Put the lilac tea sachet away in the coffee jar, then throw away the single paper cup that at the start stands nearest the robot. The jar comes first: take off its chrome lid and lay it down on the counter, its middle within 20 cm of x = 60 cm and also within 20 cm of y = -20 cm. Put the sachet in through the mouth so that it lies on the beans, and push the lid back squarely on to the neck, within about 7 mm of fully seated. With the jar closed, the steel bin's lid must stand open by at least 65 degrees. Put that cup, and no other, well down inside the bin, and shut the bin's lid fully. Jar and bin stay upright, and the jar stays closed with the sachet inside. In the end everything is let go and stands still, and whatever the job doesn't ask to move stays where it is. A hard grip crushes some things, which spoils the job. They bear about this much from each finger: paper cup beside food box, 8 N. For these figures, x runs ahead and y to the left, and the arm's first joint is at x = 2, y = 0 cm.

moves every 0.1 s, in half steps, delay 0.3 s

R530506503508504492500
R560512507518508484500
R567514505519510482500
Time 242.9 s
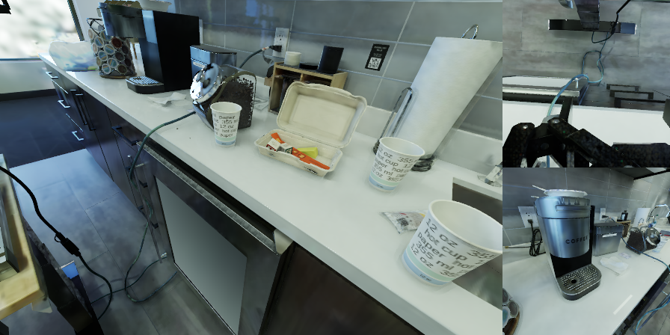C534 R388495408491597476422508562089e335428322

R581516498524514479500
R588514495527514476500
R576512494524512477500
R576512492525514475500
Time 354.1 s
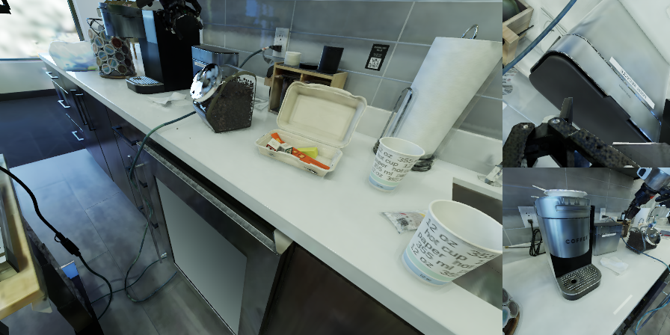C534 R447511477546581537411542517089e364435351

R503502505
R503502505
R503502505
R503502505
R503502505
R503500505
R503498505
R503496505
R503496505
R501498504
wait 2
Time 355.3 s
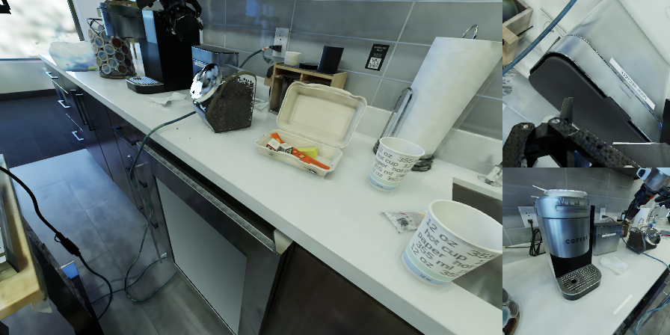C534 R447511477546581537411542517089e364435351

hold
hold
hold
hold
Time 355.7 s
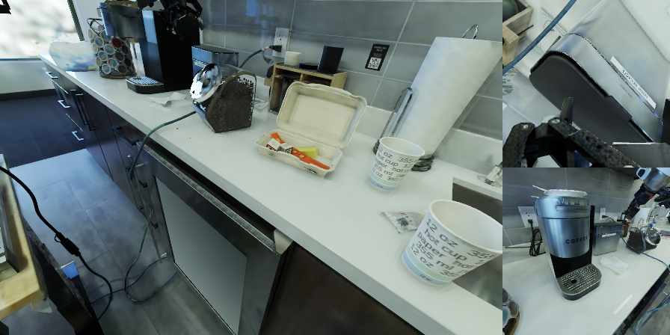C534 R447511477546581537411542517089e364435351

hold
hold
hold
hold
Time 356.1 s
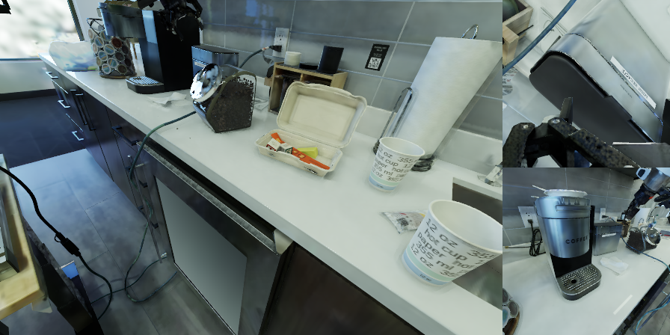C534 R447511477546581537411542517089e364435351

hold
hold
hold
hold
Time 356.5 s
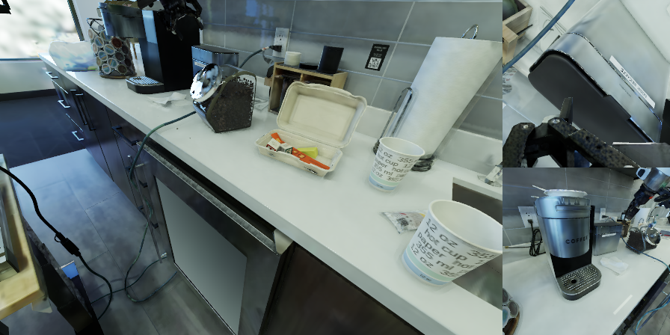C534 R447511477545581538411542517089e364435351

done
